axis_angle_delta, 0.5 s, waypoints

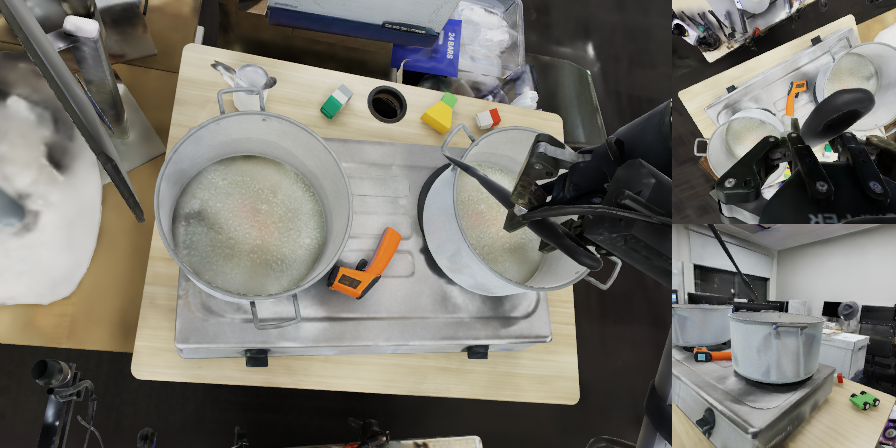R 403 -75 604, -7 8 -99, 49 87 4, 34. Camera 306 200 983, 24 -24 -94, -5 -97 23

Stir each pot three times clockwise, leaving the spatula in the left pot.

position: -1.2 6.9 0.0; rotation: 0.01 0.15 0.99 8.7; gripper: 0.0
